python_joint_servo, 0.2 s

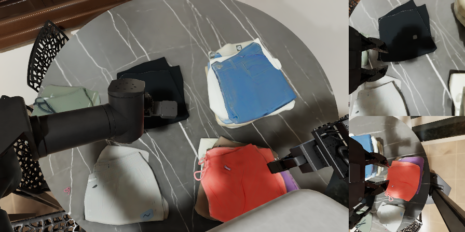R joints -151 -75 149 -137 18 -47 60, 266 -227 246, 9 12 -99, -28 96 9, 45. L joints -89 31 -112 -98 23 60 -42, 504 160 68, 17 7 -98, -98 13 -16, 46. Camera 164 62 844, 41 -5 -91, -12 -99 0
right.servo_j([-2.634, -1.302, 2.602, -2.390, 0.317, -0.818, 1.044])
right.gripper.move(0.045)
left.servo_j([-1.559, 0.548, -1.952, -1.709, 0.400, 1.046, -0.737])
left.gripper.move(0.046)

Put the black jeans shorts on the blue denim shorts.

right.gripper.move(0.046)
left.servo_j([-1.466, 0.495, -1.832, -1.598, 0.399, 1.059, -0.783])
